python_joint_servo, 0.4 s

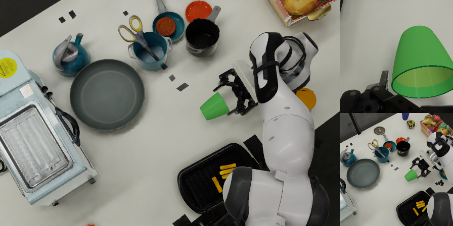R joints -52 59 -2 -66 33 89 35, 480 -397 41, 12 72 -68, 99 -15 1, 87. Camera 315 -61 1281, 19 -14 -97, -60 -80 0
arm.servo_j([-0.905, 1.030, -0.029, -1.156, 0.584, 1.550, 0.608])
arm.gripper.move(0.087)

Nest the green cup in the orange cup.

arm.servo_j([-0.900, 1.053, -0.031, -1.128, 0.565, 1.545, 0.613])
